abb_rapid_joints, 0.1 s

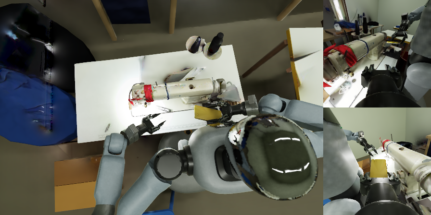R joints -64 3 -7 136 55 -6 -28, 190 -34 172, 3 89 -46, 95 -17 -27, 76. L joints 146 -42 -82 -131 -39 -1 50, 202 210 151, 37 -75 -54, -87 -48 7, 47. Camera 75 217 1136, 18 -1 -98, -12 -99 -1
T_ROB_R: MoveAbsJ [-64.2,2.8,-7.2,136.3,55.4,-5.6,-28.1], vmax, fine, tool0;
T_ROB_R: g_MoveTo 76.4;
T_ROB_L: MoveAbsJ [145.8,-41.6,-81.6,-131.3,-38.7,-0.8,50.0], vmax, fine, tool0;
T_ROB_L: g_MoveTo 47.1;

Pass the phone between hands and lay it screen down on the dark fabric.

T_ROB_R: MoveAbsJ [-65.8,-0.1,-8.8,136.9,50.6,-5.4,-24.0], vmax, fine, tool0;
T_ROB_R: g_MoveTo 35.9;
T_ROB_L: MoveAbsJ [145.2,-35.7,-82.4,-134.7,-33.4,7.5,44.7], vmax, fine, tool0;
T_ROB_L: g_MoveTo 46.6;
